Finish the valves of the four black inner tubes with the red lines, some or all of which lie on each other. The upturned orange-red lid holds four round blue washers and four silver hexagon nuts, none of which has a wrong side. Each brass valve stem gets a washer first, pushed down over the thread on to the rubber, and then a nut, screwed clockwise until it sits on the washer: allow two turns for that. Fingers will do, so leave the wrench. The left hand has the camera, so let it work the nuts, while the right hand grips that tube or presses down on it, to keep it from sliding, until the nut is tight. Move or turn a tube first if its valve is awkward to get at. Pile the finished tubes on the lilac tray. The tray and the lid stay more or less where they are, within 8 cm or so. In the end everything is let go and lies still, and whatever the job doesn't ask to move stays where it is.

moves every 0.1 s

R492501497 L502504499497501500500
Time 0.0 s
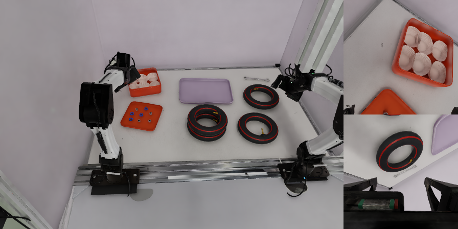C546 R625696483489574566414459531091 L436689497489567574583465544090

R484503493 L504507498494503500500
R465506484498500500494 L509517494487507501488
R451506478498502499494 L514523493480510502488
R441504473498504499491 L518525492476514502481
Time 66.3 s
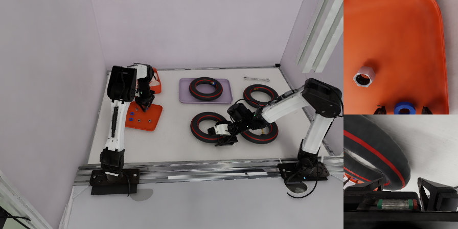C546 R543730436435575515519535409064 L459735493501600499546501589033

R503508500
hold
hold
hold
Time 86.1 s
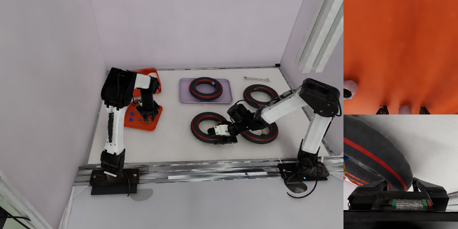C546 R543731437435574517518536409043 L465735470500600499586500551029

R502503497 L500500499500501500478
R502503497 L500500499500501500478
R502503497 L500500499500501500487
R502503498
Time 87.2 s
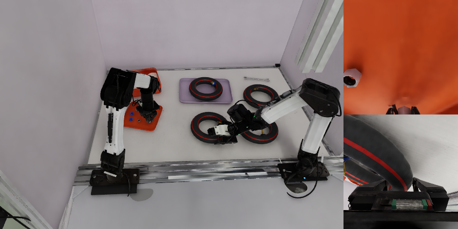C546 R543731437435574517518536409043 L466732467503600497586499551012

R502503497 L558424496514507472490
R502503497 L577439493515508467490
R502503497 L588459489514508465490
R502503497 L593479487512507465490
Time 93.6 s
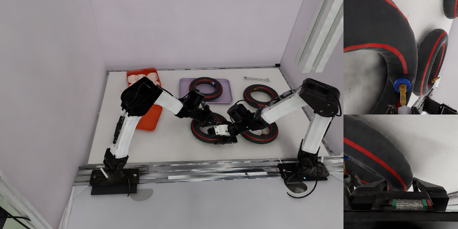C546 R543731437435574517518536409043 L549722456580558515556419517011

R502503497 L498501503
R502503497 L498501503
R502503497 L498501502
R502503497 L498501502
R502503497 L498501502
R502503497 L498501502
R502503497 L498501502
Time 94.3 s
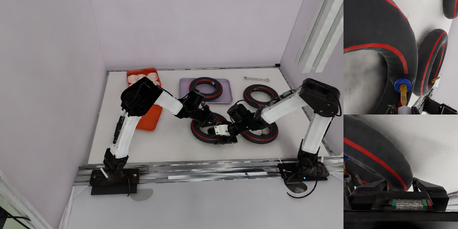C546 R543731437435574517518536409043 L549722456580557515555418516011

R502502497 L498501502
R502503497 L499500502
R502503497 L499499502
R502503497 L499499502
R502503497 L499499502
R502503497 L499499502
R502503497 L500499502
R502503497 L500499502
R502503497 L500499502
R502503497 L500498502
R502503497 L500498503
R502503497 L500498503
R502502497 L501498503
R502502497 L501498503
R502503497 L501498503
R502503497 L501498503
R502503497 L501498503
R502503497 L501498502
R502503497 L501498502
R502503497 L501498501
R502503498 L501498501
R502503498 L502498501
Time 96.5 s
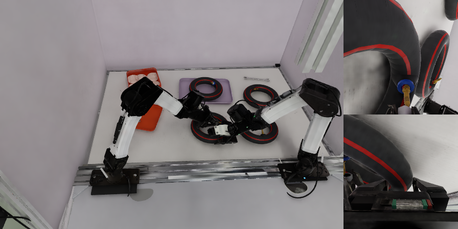C546 R543731437435574517518536409043 L549723456580558516556419517011

R502503498 L501498501
R502503497 L501498501
R502503497 L501498501
R502503497 L502498501
R502503497 L502498501
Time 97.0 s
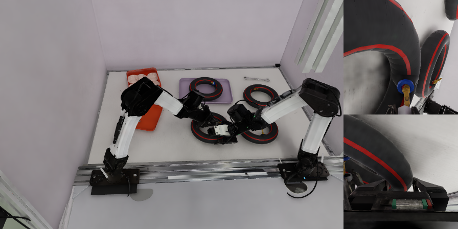C546 R543731437435574517518536409043 L549722456580558515556419517011

R502503497 L502498501
R502503497
R502503497
R502503497
R502503497 L501501501
R502503497 L501501502
R501503497 L503502502
R501503497 L505504502
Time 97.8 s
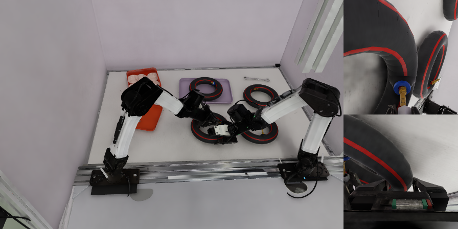C546 R543731437435574517518536409043 L549722457580558516556419517011

R502503497 L504504501
R502503497 L502503501
R502503497
R502503497
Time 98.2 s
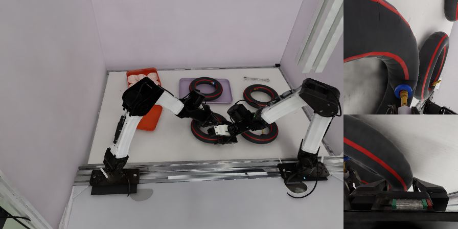C546 R543731437435574517518536409043 L550723457580558516556419517011

R502503497
R502503497
R502503497
R502503497
R502503497 L503502500
R502503497 L505504500
R502503497 L507505501
R502503497 L508506502
R502503497 L508506502
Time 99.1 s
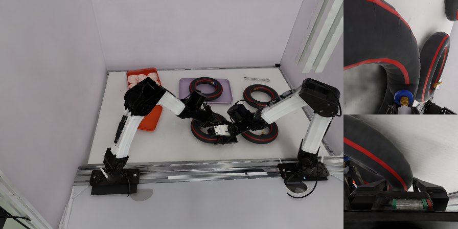C546 R543731437435574517518536409043 L551724458580558515556418516011

R502503497 L507505502
R502503497 L505503501520513505490
R502502497 L503502501540526509490
R502503497 L501501500558538512490
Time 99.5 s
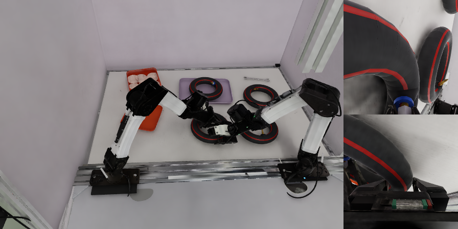C546 R543731437435574517518536409043 L553725458580558515559419496011

R502503497 L501501501567545514490
R502503496 L501501500572548515490
R502502496 L501501500574550516490
R502503497 L501501500575551516490
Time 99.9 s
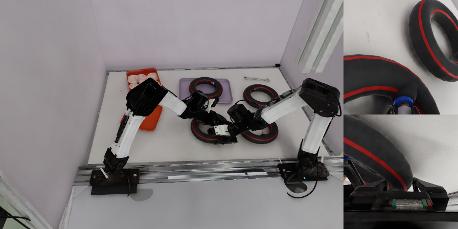C546 R543731437435574517518536409043 L553725458580558515549450429011

R502503497 L502501500576552516490
R502503497 L502501500577552516490
R502503497 L502501500578553517490
R502503497 L501500500559540513490
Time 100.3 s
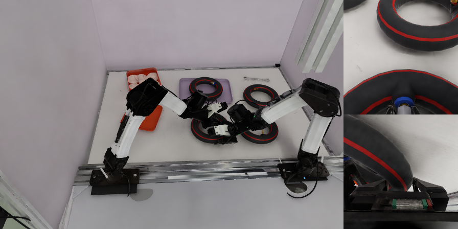C546 R543731437435574517518536409043 L553725458580558515511511401011

R502503497 L500500500541527509490
R502503497 L500500500504502501521
R502503497 L499499499474481495521
R502502497 L499499499451465490519
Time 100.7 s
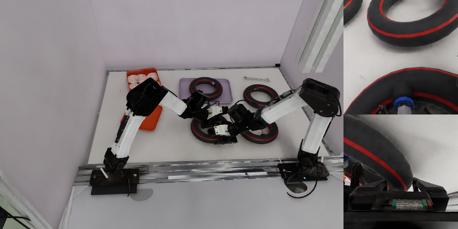C546 R543731437435574517518536409043 L553725458580558515501525403031

R502503497 L499499499438456488500
R502503497 L499500499432452486500
R502503497 L498500499429450486500
R502503497 L498500499427449485500
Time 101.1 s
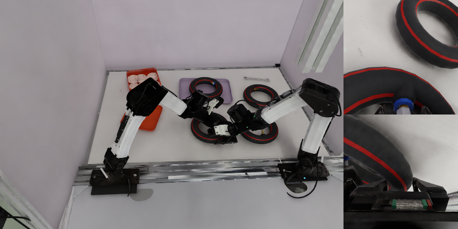C546 R543731437435574517518536409043 L553725458580557515540468414031

R502503497 L497501499426448485500
R502503497 L497501498425448485500
R502502497 L496501498425448485500
R502503497 L497502498444462490494
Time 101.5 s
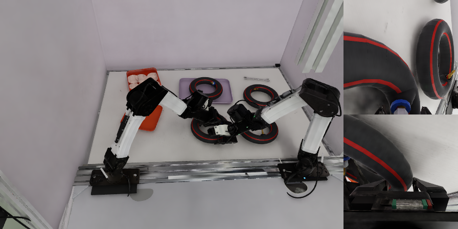C546 R543731437435574517518536409043 L554725459581557516559420487030

R502503497 L497503497464475494494
R502503497 L498503497501500501477
R502502497 L498504497529520507481
R502503497 L499504497551535512489
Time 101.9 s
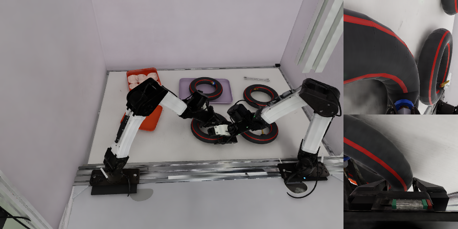C546 R543731437435574517518537409043 L553725459580558516559420494012

R502503497 L500501497564544513500
R502503497 L500502497570549515500
R502503497 L501502497573551516500
R502503497 L501503497574552516490
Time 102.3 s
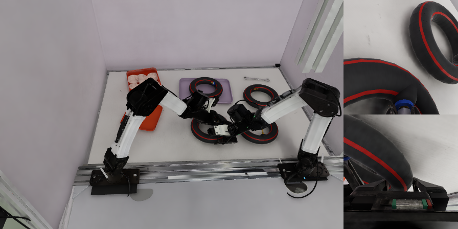C546 R543731437435574517518537409043 L554725459580557516550451429012

R502503497 L501503498575552517490
R502503497 L501504498576553517490
R502502496 L501504499577553517490
R502503496 L499503499559540513490
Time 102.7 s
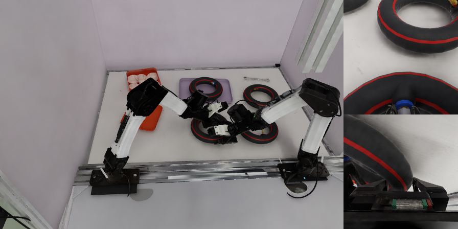C546 R543731437435574517518537409043 L554725458581557516516505401012

R502503497 L497502499540527510490
R502502497 L497502499498498501521
R502502497 L497502499463474494521
R502503497 L496501500436455488519
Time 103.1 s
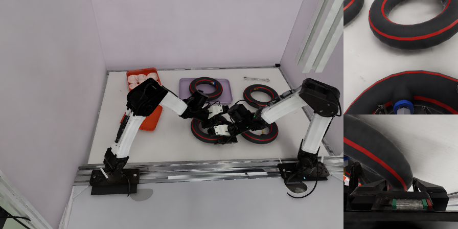C546 R543731437435574517518537409043 L554725458581557515502523403031

R502502497 L496501500421445485500
R502503497 L496502499413440483500
R502503497 L496502499408436482500
R502502497 L495502499403433481500
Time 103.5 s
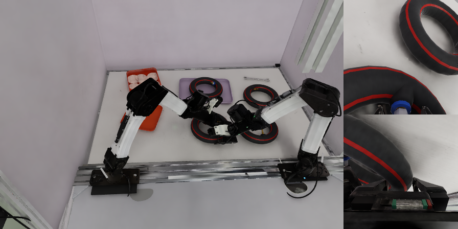C546 R543731437435574517518537409043 L554725458581557515548451427031

R502502497 L495502498398430480500
R502503497 L495503499417443484493
R502503497 L496504498437456488493
R502503497 L496504498476483497477
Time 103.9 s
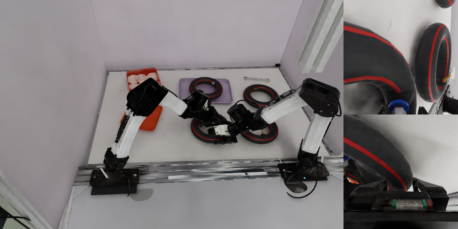C546 R543731437435574517518537409043 L554725459580557516559419495022

R502502497 L496504498514509504482
R502503497 L498503498543530510489
R502502497 L500501498560542512495
R502502497 L500501498568547514495
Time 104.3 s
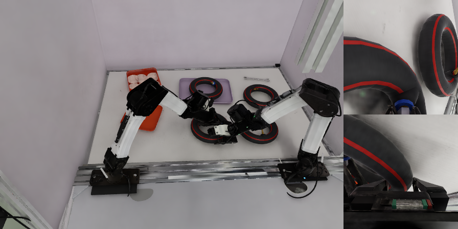C546 R543731437435574517518537409043 L554725459580558516559430460013

R502502497 L500501498572550515495
R502502497 L500502498574551515490
R502502497 L501502498575552516490
R502503498 L501503499576553516490
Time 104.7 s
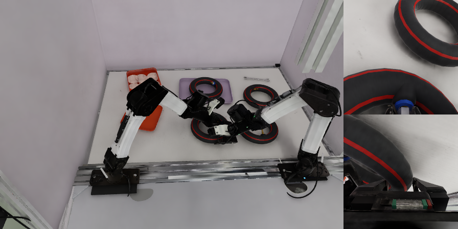C546 R543731437435574517518537409043 L554725459580558516537473411013

R502502498 L501503499577553517490
R502503497 L499502499558540513490
R502503497 L497501499539527509490
R502503497 L497500499498498500520
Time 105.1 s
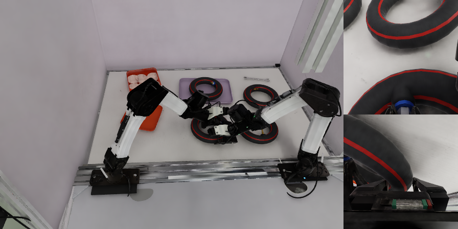C546 R543731437435574517518537409043 L554725458580557516497530405013

R502502497 L497500499463474493520
R502502497 L497501499436455488518
R502503497 L497501499421445484500
R502503497 L497501499413440483500
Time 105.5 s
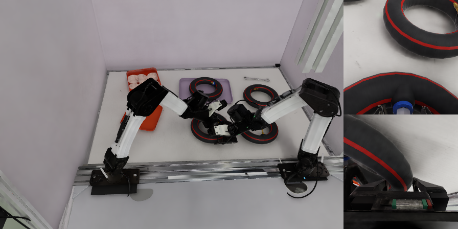C546 R543731437435574517518537409043 L554725458580557516531483406031

R502502497 L496501499408436482500
R502502497 L496501499403433481500
R502502497 L496502498398430479500
R502502497 L496502498417443484500
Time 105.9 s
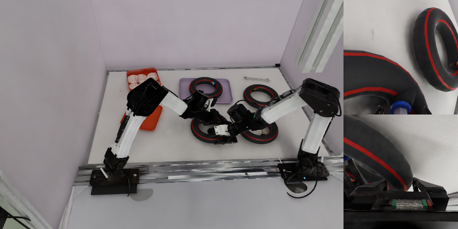C546 R543731437435574517518537409043 L554725458580557516557434452031

R502502497 L496502498437457488500
R502503497 L496502498457470492500
R502503497 L496502497475482496500
R502502497 L495503497486491498500
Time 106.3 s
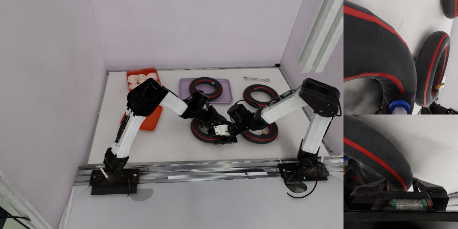C546 R543731437435574517518537409043 L554725459580557516557418509031

R502502497 L496503497493495499500
R502502497 L496503497496497500500
R502503497 L496503497497498501500
R502503497 L495503497
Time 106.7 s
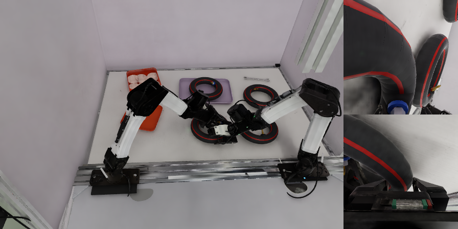C546 R543731437435574517518537409043 L554725459581557516555418516031

R502502497 L495504497
R502502497 L495503497
R502502497 L497500498
R502503497 L499497500
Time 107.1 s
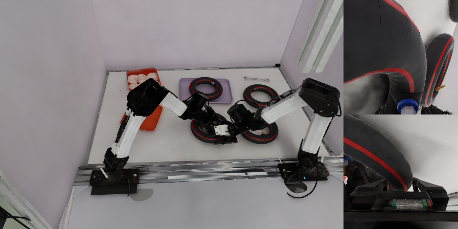C546 R543731437435574517518537409043 L553727458580558515556419517031

R502503497 L500496500
R502502497 L500496500
R502502497 L500496500
R502502497 L500496500
R502503497 L500496500
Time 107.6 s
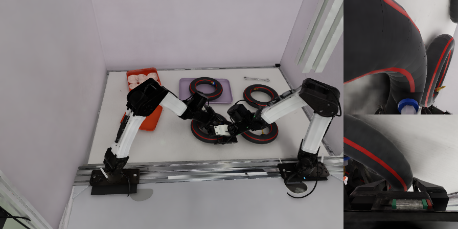C546 R543731437435574517518537409043 L553726458579559516556419518031

R502503497 L501496500
R502502497
R502502497
R502502497
R502502497
R502503497 L503501499501501499493
